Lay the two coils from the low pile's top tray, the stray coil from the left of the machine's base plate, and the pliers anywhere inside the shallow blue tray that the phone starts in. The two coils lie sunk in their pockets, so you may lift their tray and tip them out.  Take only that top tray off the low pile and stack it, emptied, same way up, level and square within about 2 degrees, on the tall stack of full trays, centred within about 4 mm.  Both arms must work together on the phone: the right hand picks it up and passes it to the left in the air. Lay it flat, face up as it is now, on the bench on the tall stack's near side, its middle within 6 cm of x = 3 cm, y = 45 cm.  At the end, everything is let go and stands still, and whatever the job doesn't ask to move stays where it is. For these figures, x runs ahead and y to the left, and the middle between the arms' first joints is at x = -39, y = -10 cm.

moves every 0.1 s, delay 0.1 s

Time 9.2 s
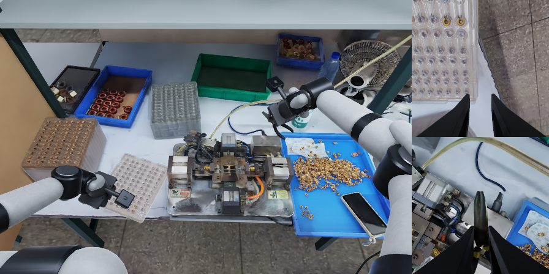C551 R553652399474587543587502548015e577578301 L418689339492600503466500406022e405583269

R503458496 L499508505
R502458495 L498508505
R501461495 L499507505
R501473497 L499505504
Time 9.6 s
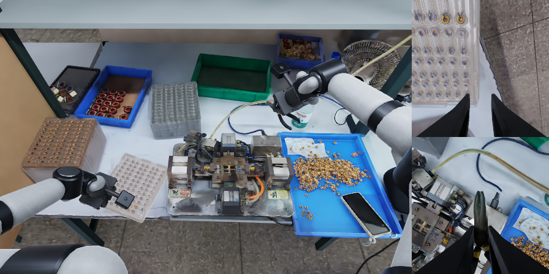C551 R554638396475587543588501548015e579570298 L417692340492600503466500406022e405585270

R500477498 L500502503
R499479496 L500501502
R498477497 L500500502
R498478499 L500500502
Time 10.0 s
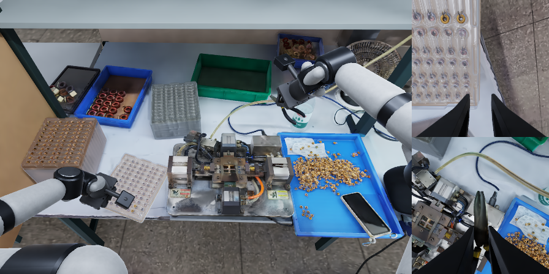C551 R554631395476587543588500548015e580566296 L417692340492600503466500406022e405585271

R498483498 L500500503
R498486498
R498487499
R498488499
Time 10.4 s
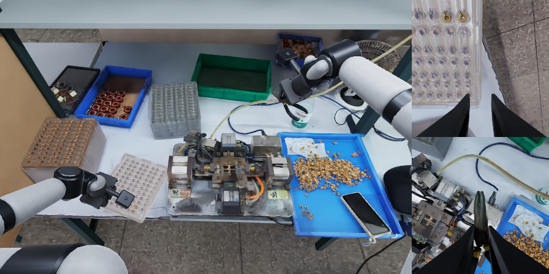C551 R555627394476587543588500548015e580564294 L417692341492600503465500406022e405586271

R497488500
R498488500
R498487500
R499488500
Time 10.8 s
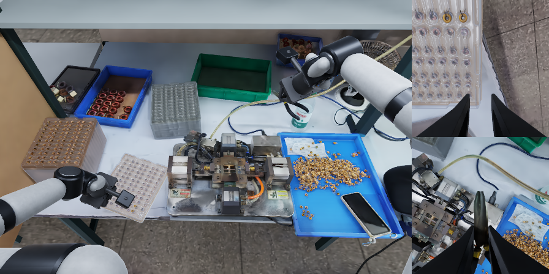C551 R555625394476587543588500548015e580563294 L417692341492600503465500406022e405586271

R498490501
R497491501
R496492500
R497492501
R497493501
